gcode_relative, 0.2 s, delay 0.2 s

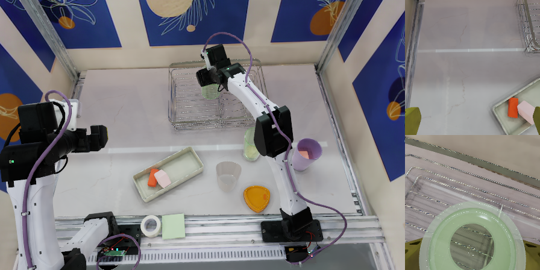R 590 -52 154, 68 21 -70, 36 -93 7, 66. L 215 313 339, 67 -1 -74, -1 -100 1, 92. Camera -169 -18 968, 50 0 -86, -2 -100 -2

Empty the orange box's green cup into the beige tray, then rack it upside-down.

T1 G91 G1 X-0.5 Y0.0 Z-7.4 A-0.2 B0.0 C0.1 S25.0
T2 G91 G1 X0.0 Y0.0 Z0.0 A0.0 B0.0 C0.0 S93.0
